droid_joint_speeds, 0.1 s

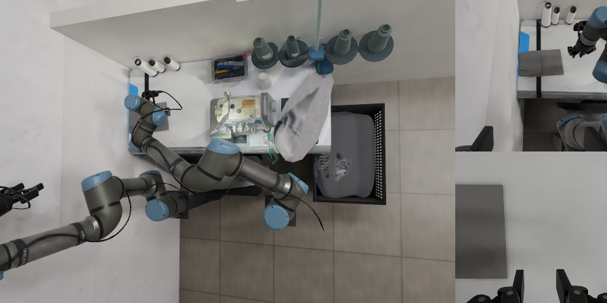R joints -31 -136 -54 -80 91 53, 515 308 297, 0 0 -100, 11 -99 0, 35. L joints 22 -86 -18 -172 68 112, 165 522 885, 41 3 -91, 2 -100 -3, 87. Camera 255 -460 1666, 4 29 -96, 0 -96 -29

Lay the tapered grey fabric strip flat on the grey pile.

[0.02, -0.21, 0.16, 0.06, 0.00, 0.02, 0.60, 0.00, 0.00, 0.00, 0.00, 0.00, 0.00, 0.00]
